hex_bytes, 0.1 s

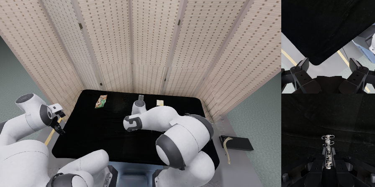R -31 953 443, -11 99 -2, -98 -11 -16, 10. L -525 752 322, -1 100 -1, 73 0 -68, 85. Camera 1067, 2 76 65, 100 -2 0

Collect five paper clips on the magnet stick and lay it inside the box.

8236D875A829815756FF5800800800800800800002
